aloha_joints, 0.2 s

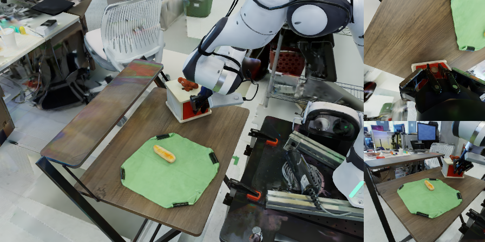R joints 14 36 -19 -123 80 171 -38, 583 -124 55, 35 -2 -94, 60 78 21, 32. Camera 204 800 874, 33 -67 -66, -90 -44 0
[0.249, 0.630, -0.333, -2.141, 1.395, 2.977, -0.668, 0.37]

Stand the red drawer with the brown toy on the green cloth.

[0.251, 0.626, -0.333, -2.145, 1.394, 2.978, -0.667, 0.00]
